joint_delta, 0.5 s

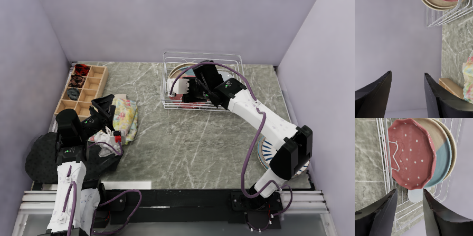R joints 38 95 90 -41 2 -61, 374 -54 250, 58 41 -70, 77 1 64, 39. L joints 10 40 30 -3 54 93, 282 240 277, 70 -70 -12, -17 0 -99, 50. Camera -187 50 964, 51 -4 -86, -1 -100 4

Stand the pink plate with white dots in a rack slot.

R539406385538550525501 L500500500500500500499
